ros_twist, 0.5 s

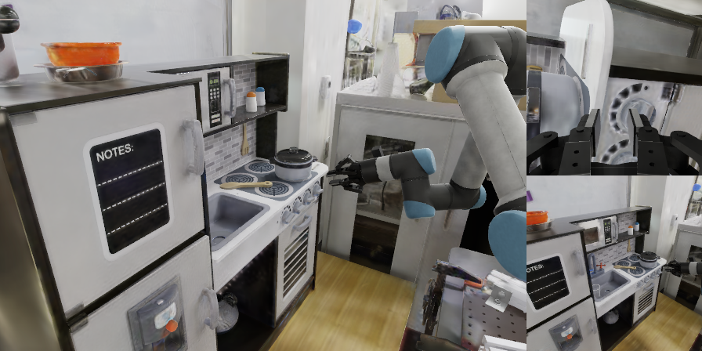R 620 -251 -4, 92 6 -39, -37 -20 -91, 24. Camera 232 745 440, 51 -77 -39, -83 -56 0

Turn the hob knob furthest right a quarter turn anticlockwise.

twist: {linear: {x: -0.012, y: 0.010, z: -0.017}, angular: {x: 0.06, y: -0.03, z: -0.04}}
gripper: {position: 0.024}
